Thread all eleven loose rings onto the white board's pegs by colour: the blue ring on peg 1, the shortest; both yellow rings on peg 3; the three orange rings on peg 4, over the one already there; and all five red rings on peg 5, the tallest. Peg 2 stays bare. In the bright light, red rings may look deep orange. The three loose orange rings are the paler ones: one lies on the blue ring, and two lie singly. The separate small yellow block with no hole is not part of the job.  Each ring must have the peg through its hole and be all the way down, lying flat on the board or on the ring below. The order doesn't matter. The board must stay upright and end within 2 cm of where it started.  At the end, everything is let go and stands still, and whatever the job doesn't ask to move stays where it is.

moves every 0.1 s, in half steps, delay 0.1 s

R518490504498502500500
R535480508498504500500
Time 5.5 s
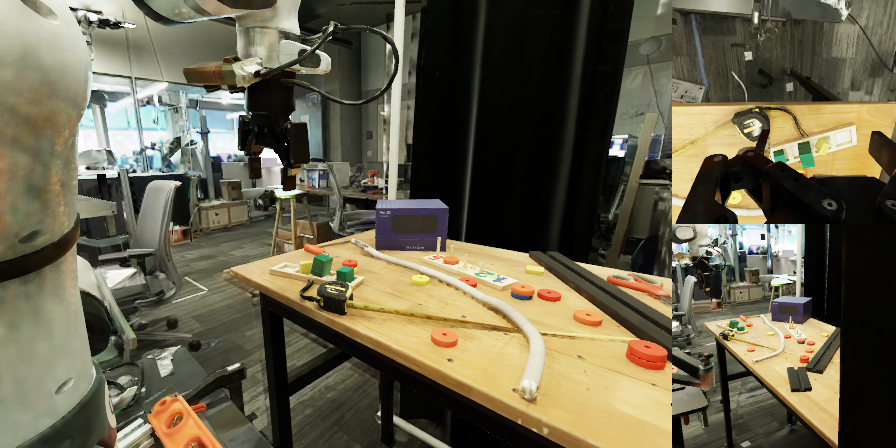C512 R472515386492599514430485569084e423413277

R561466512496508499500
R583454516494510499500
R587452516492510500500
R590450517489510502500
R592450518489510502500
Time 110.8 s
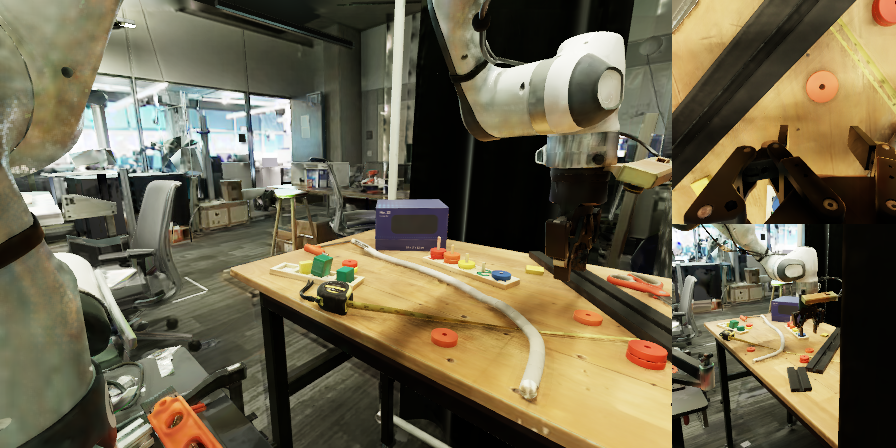C512 R595552376505600499418504443054e499436321

R506520477504494509500
R503524486504496509500
R504530493504496509500
R507530496504496509500
R509530498504496507500
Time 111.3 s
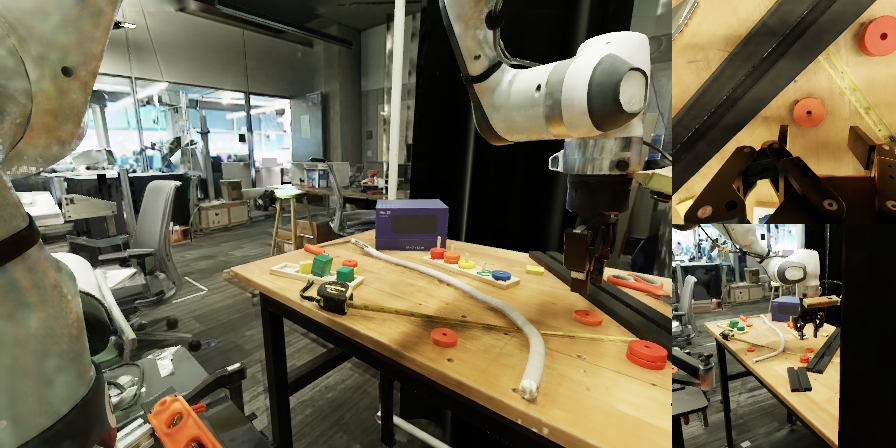C512 R595555371503600498419501441054e500436319

R510524502504498507500
R511524507507498506500
R512524509507498506500
R512528511507498506500
R514528511507498506500
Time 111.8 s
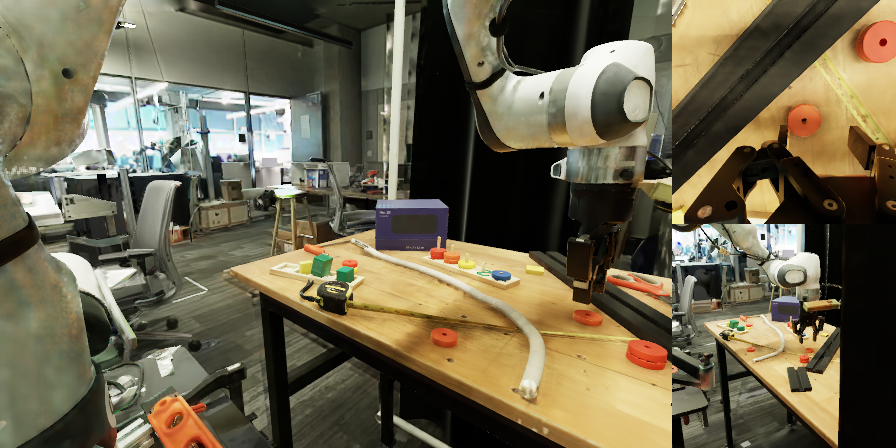C512 R595558369502600497420500440054e501437319

R513524513507500504500
R517518514507500504500
R517512514507500504500
R517510514507500504500
R517510514508500502500
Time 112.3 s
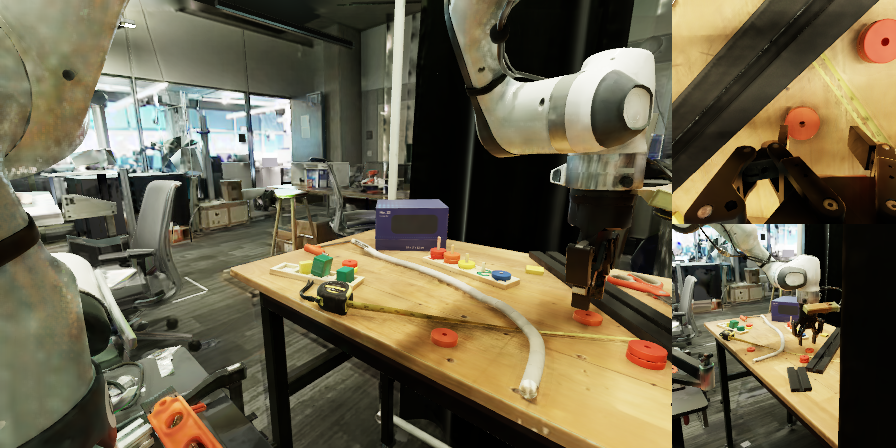C512 R595559369501600497420499440054e502438319

R517510516508500502500
R517510516505500503500
R513508513
R507504512
R500502508
R495498503
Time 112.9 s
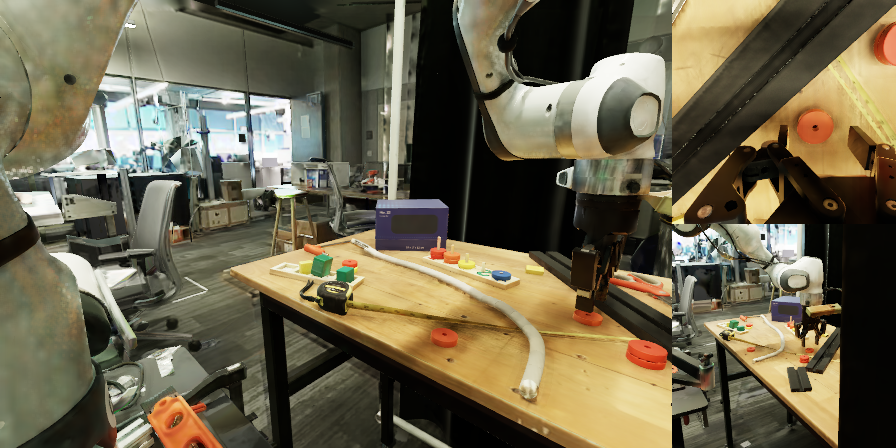C512 R598561371501600500420501440054e504440320

R492494498
R493494496
R495494497
R495496497
R495496497
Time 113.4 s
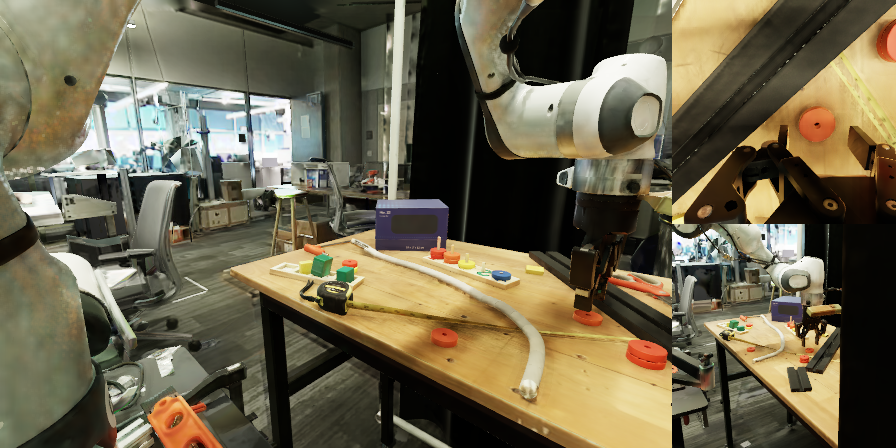C512 R597561371499600500420499440054e504441319

R497496497
R497496497
R497496497
R497506497
R497512495
R497518495
R497522495
R499528496
R500530498
R502534499
R504530499
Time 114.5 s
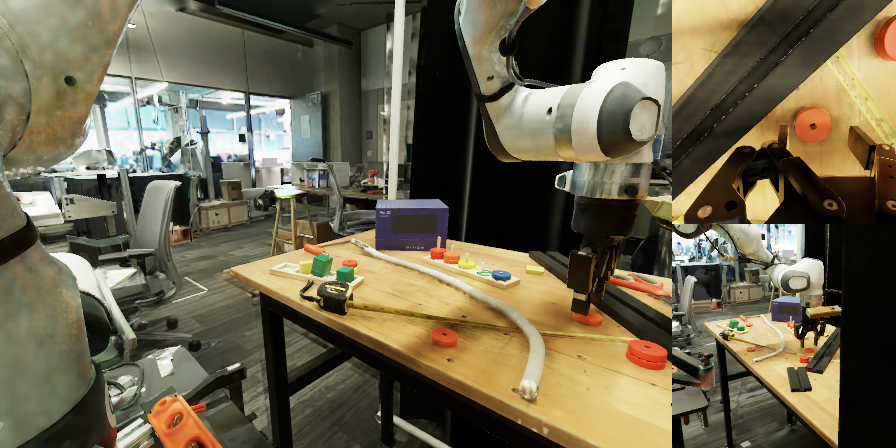C512 R596563371498600499420498440054e505441320

R508524500
R510518500
R510516500501500494500
R512514501501500494500
R512514501501500494500
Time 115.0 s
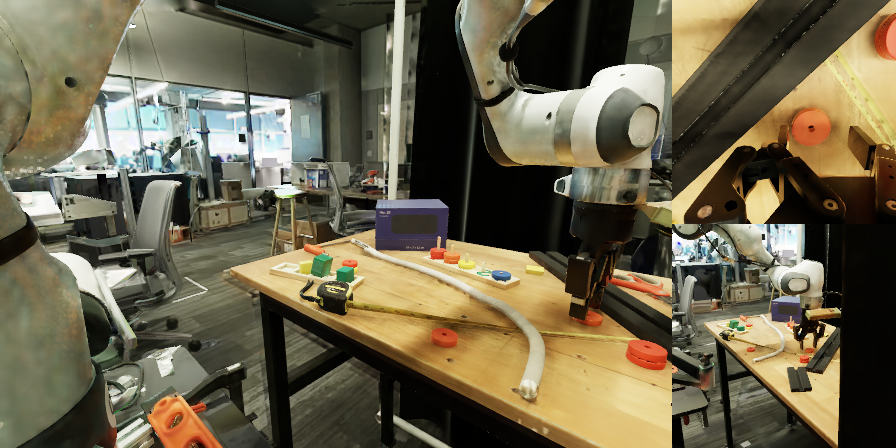C512 R596564371498600499420498440054e505442320

R508514500
R505512497
R503508497
R503502497
R503498497
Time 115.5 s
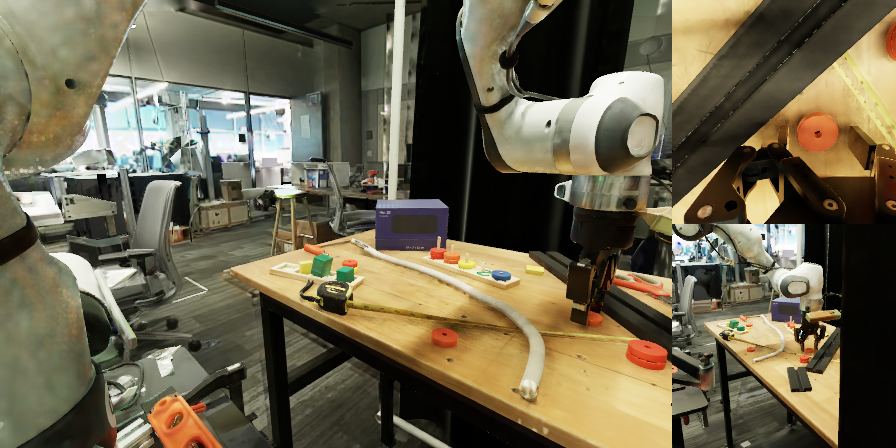C512 R597566371499600500420500441054e506443320

R500496498
R500496498
hold
hold
R500496500
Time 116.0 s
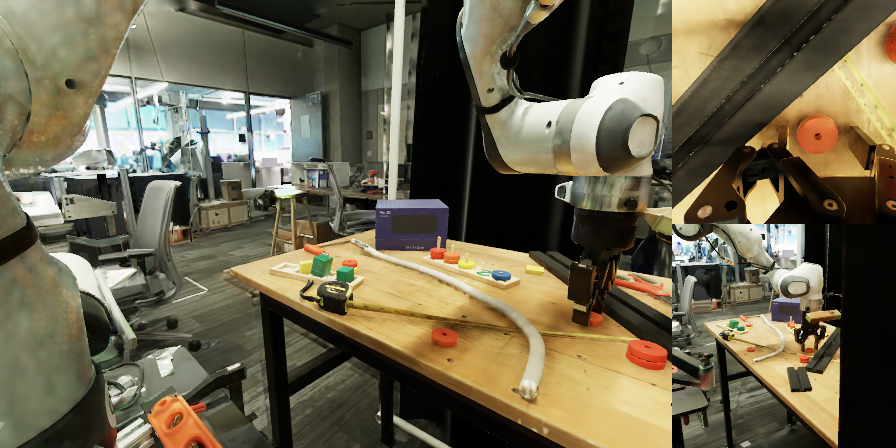C512 R597566371500600500420500440054e506443320

R500496500
R500496502
R500496502
R500498500500502500468
R498498500500502500468
R499498498500502500471
R498500500500502500481
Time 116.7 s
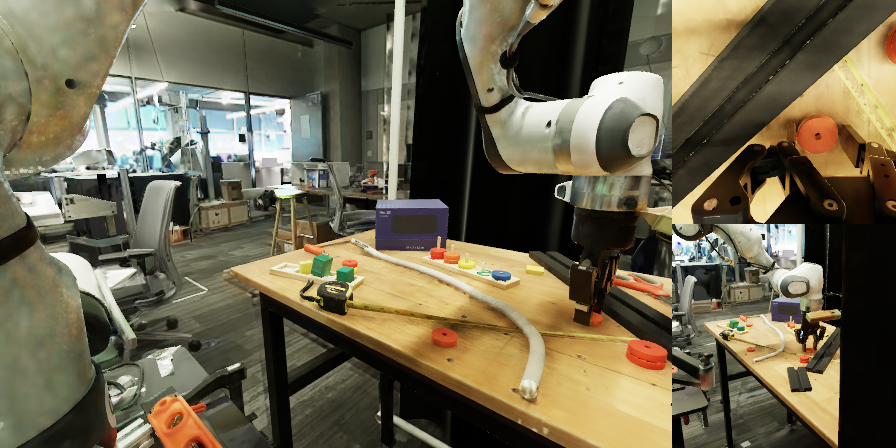C512 R597566371500600500420500440039e506443320

R498486500500502500486
R498474500500502500486
R492442508500502500486
R486416515
R470414538501502502490
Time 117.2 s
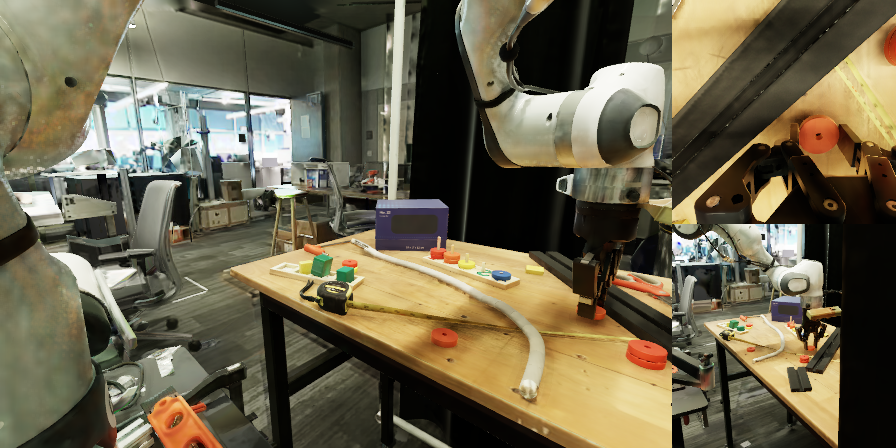C512 R598561372502600500420502440036e504441320

R457422558
R446438571503502503490
R440462580505502503490
R437478584505502505490
R437486582505502505490
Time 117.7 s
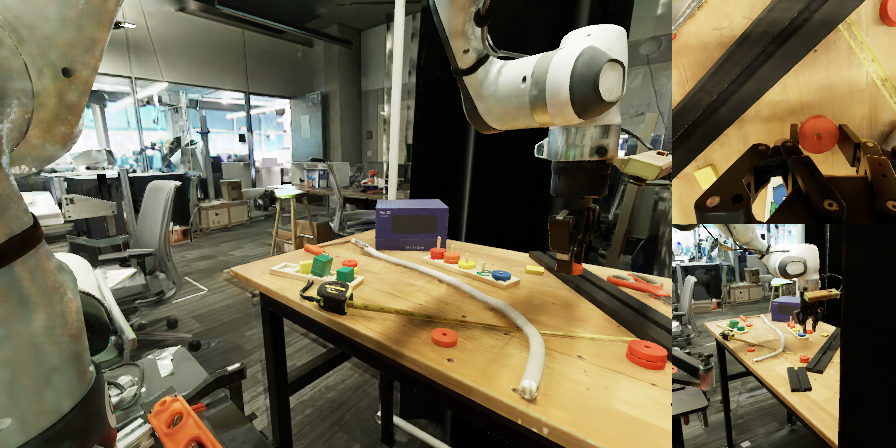C512 R593548384505600501421504439036e498436323

R439492582505502505490
R439494582505504505490
R443496583503504503490
R445498586503504503490
R448498588
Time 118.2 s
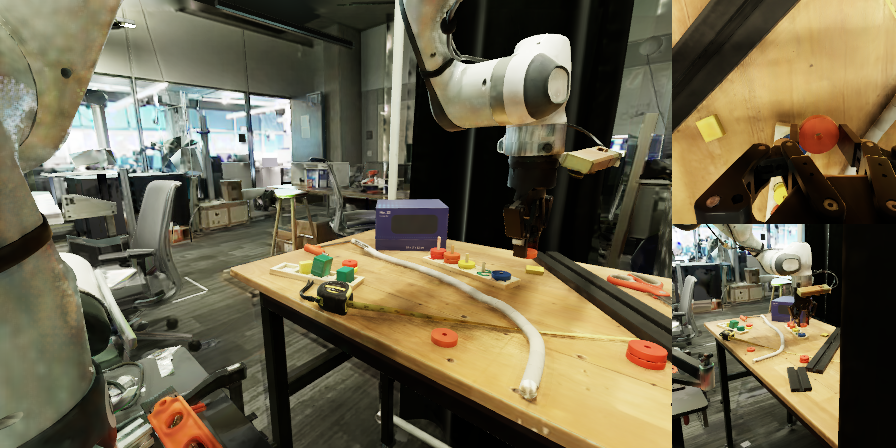C512 R583547400505600503420505440036e495435328

R454500590504502501490
R458502591
R462506592504502499490
R463510594
R467514595506502499490
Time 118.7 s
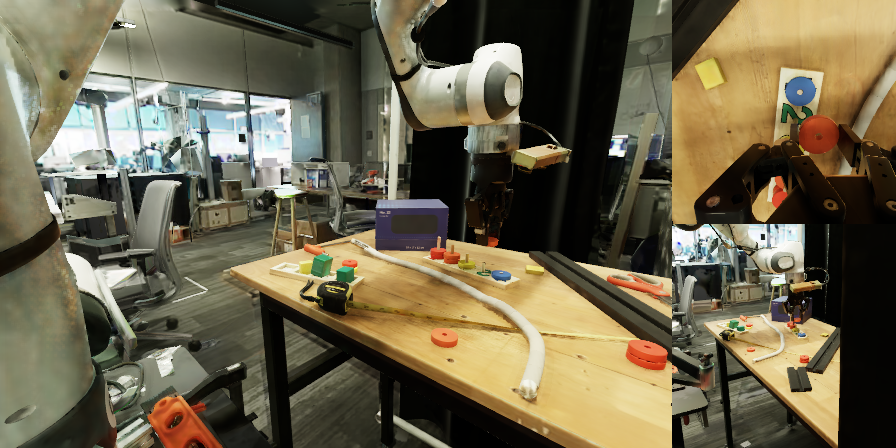C512 R573546415506600504420507440036e492436333

R472518592
R478520583
R489520565
R493520556
R495520546
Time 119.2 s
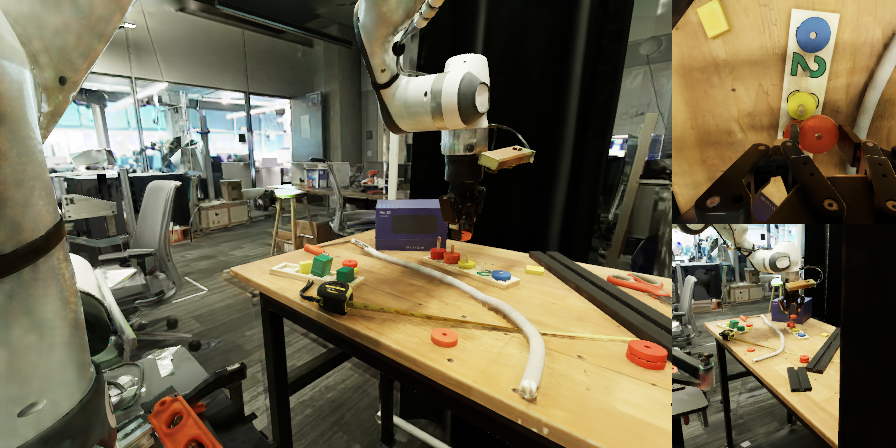C512 R567547428507600506421509440036e491438338

R496520542
R497520540
R496520536502502500490
R499518529
R501522523
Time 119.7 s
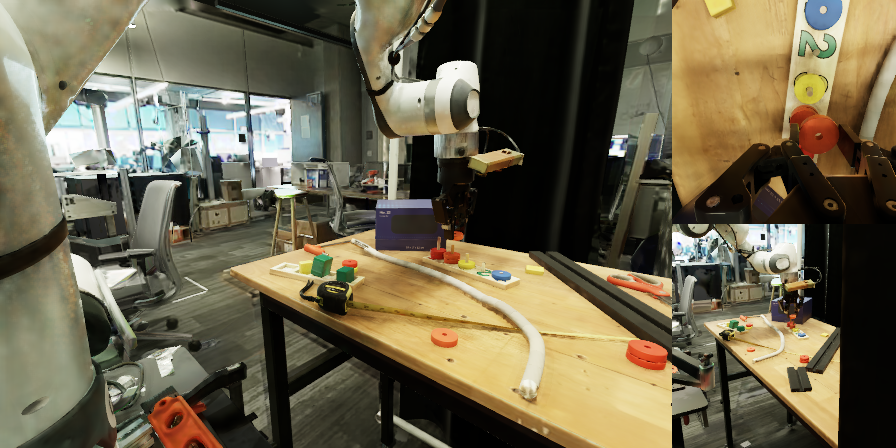C512 R565548433507600506421509440036e491440340

R504524517
R506530516
R506528516
R508524516
R508518516
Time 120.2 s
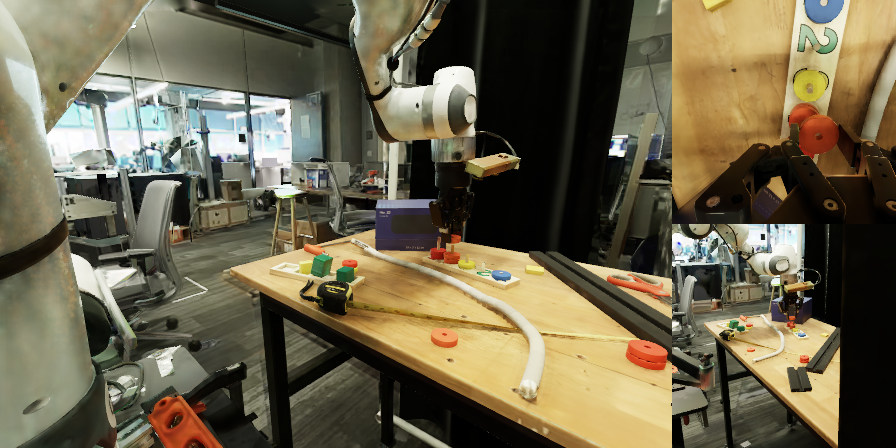C512 R565550433507600506421509440036e491441341

R508514516
R507512514
R507512514
R505512514
R504510511
